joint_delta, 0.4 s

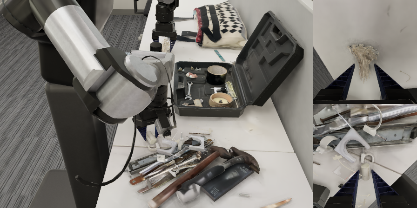R joints -53 -47 77 -120 -51 77 59, 209 -109 8, 0 0 -100, -89 -46 1, 39. L joints 3 70 -3 -71 78 70 24, 219 567 16, 1 0 -100, 100 -8 1, 62. Camera 290 -860 670, -7 82 -57, 100 7 -1

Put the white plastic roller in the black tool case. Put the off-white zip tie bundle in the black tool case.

R509501494499511504501461 L497498498507499499506442
